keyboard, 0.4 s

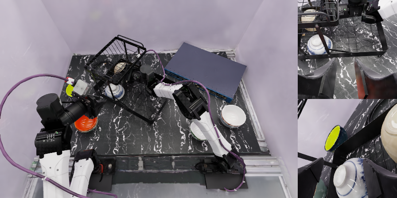R -191 731 587, -89 3 45, 30 78 55, 67. L -208 565 336, 54 27 80, 83 0 -56, 30. Camera 850, -2 86 51, 100 2 0

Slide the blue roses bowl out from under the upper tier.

R> f3 L> x1
